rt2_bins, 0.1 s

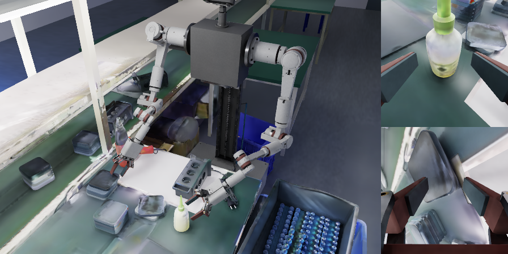R 596 -273 56, 55 -31 -77, -67 38 -64, 55. L 661 167 77, 56 -60 -57, -73 -69 1, 78. Camera 1499 621 1166, -73 -39 -56, -47 88 0

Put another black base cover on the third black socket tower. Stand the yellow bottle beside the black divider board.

0 130 127 126 128 128 128 69 131 125 126 128 128 128 1
